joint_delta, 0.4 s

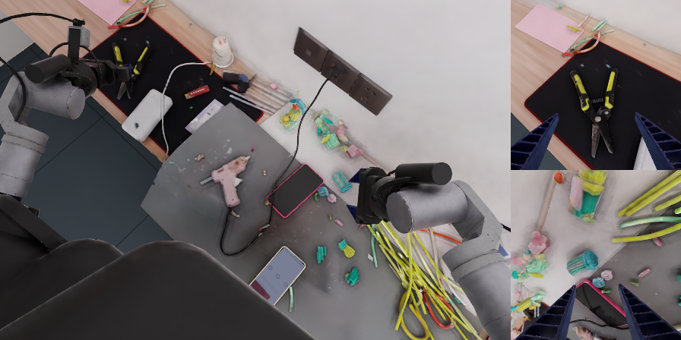R joints -77 -51 81 -82 -88 49 16, 453 -97 72, 19 26 -95, -82 -49 -30, 58. L joints 8 39 29 -92 33 45 78, 370 630 95, 68 40 -62, 50 -86 0, 103. Camera 158 -19 847, 25 18 -95, 59 -81 0

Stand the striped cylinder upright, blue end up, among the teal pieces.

R512529479551489503708499 L500500500500500500500501
